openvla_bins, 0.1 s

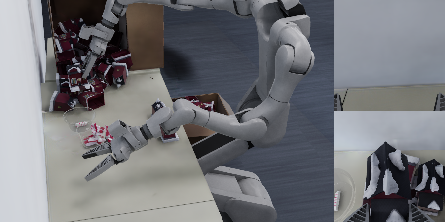R -377 -173 2352, -45 86 22, -31 -39 87, 48. L -287 200 1850, -86 50 10, -20 -52 83, 119. Base. Camera 1333, 0 -83 -56

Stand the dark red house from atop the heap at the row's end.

137 124 125 132 120 119 88 128 128 128 128 128 128 253 128 128 128
